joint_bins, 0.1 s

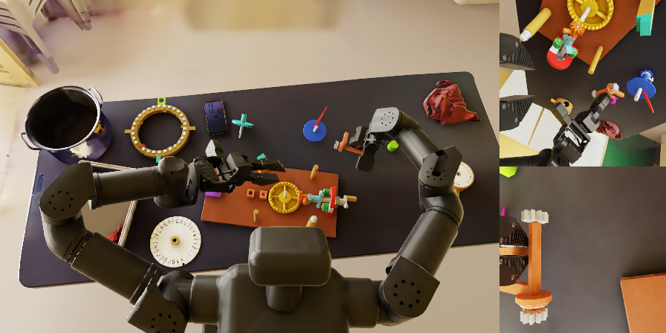R joints -86 -41 113 -52 36 -41 37, 589 -331 51, 28 -4 -96, 31 95 5, 10. L joints -133 57 -140 -136 -161 2 12, 371 -8 308, 15 -80 -57, 45 -46 76, 33. Camera -47 52 1351, 39 2 -92, 1 -100 -2

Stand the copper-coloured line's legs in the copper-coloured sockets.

124 126 124 131 103 115 147 0 129 127 128 128 128 128 128 80
